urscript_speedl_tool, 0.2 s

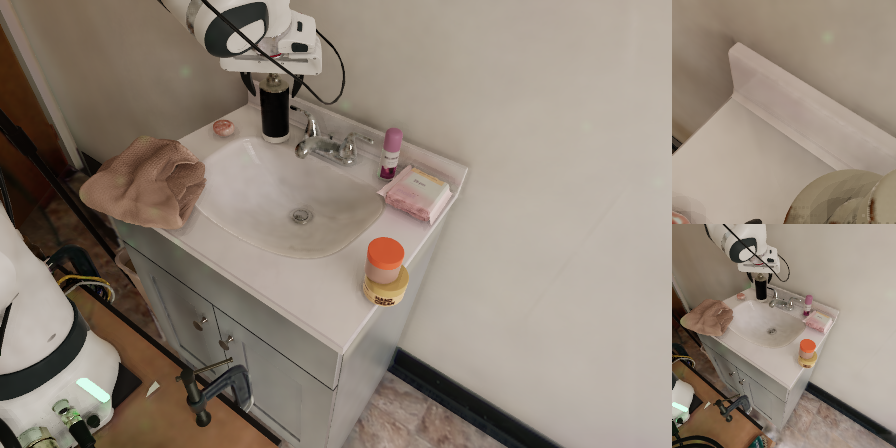R -108 416 842, -3 86 50, 100 0 6, 81. Camera 534, 5 70 71, 100 -7 0

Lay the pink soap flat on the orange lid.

speedl(in_tool([-0.101, -0.008, -0.083, 0.00, 0.00, 0.00]), a=5)
rq_move(1)
